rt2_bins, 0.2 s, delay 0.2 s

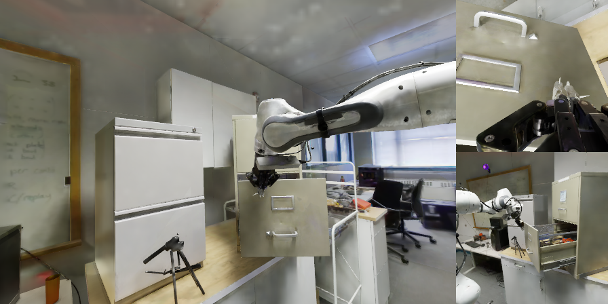R 538 6 555, 38 -18 -91, 45 90 0, 0. Camera 38 527 682, 80 -60 5, -59 -80 -4

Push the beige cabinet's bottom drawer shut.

0 133 124 128 128 128 128 255
